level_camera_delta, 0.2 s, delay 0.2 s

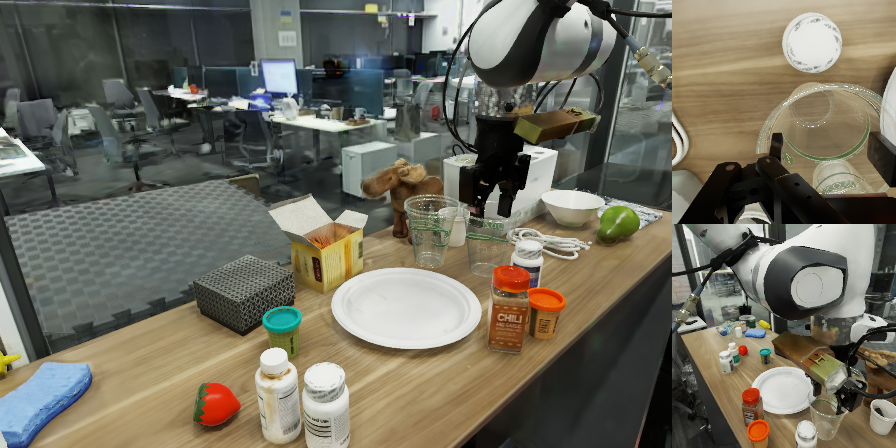R 242 267 670, 0 100 2, -83 1 -56, 62. Camera 376, -1 37 93, 100 4 0

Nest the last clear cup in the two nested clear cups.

R501392494499500500501
